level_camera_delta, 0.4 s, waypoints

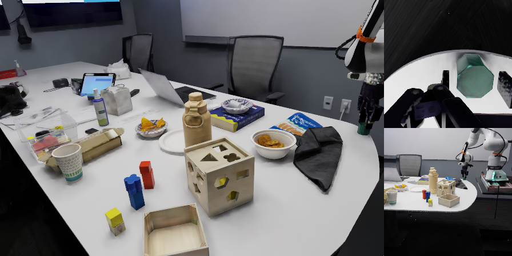R 642 440 870, 0 100 0, -19 0 -98, 55. Camera 481, -3 42 91, 100 8 0

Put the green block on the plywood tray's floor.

R500510500500500500499
